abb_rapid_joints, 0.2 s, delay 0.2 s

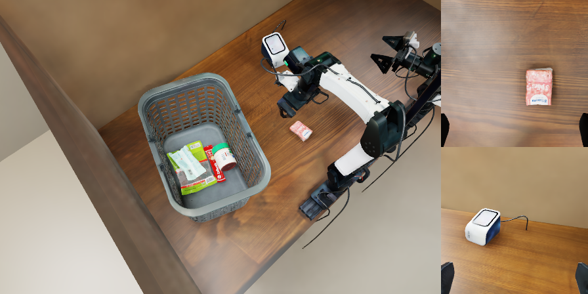R joints 1 0 0 0 -13 -2, 241 -209 202, 97 23 -1, 23 -97 4, 101. L joints -7 82 75 -74 -2 -9, 274 223 195, 18 0 -98, 3 -100 1, 99. Camera -71 844 1190, 35 -30 -89, -65 -76 0
T_ROB_R: MoveAbsJ [0.9,0.0,0.2,-0.4,-12.9,-2.2], vmax, fine, tool0;
T_ROB_R: g_MoveTo 100.8;
T_ROB_L: MoveAbsJ [-6.9,82.1,75.1,-73.6,-1.5,-9.3], vmax, fine, tool0;
T_ROB_L: g_MoveTo 98.9;

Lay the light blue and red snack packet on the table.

T_ROB_L: MoveAbsJ [11.8,81.8,97.1,-80.0,-1.2,7.8], vmax, fine, tool0;
T_ROB_L: g_MoveTo 100.2;
